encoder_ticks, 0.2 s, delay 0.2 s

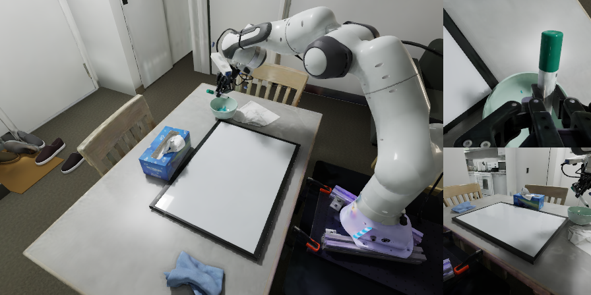R joints -28 46 -3 -78 37 133 71, 724 -338 156, 41 24 -88, 77 -60 20, 18. Camera 259 565 799, 31 -63 -71, -90 -44 0
1730,2572,2009,1165,2463,3560,2850,18

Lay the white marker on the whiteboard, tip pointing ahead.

1734,2550,2004,1141,2463,3556,2849,1
